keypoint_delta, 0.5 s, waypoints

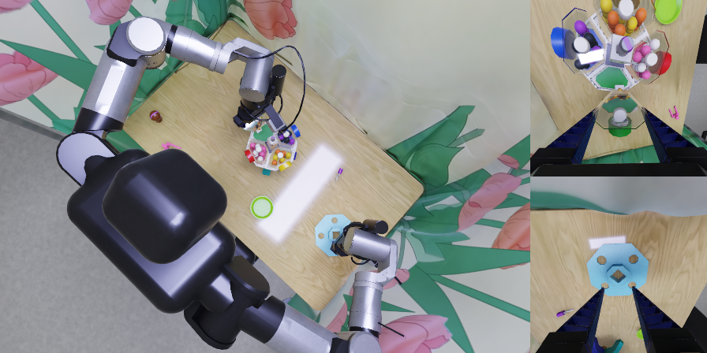R 257 1167 -55, 0 100 1, -67 0 -75, 53. L -32 1072 326, -3 99 -15, -76 -12 -64, 82. Camera 1235, 0 99 13, 100 0 0

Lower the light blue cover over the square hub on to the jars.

R502500500499501503493499497 L511509490542509535491490470
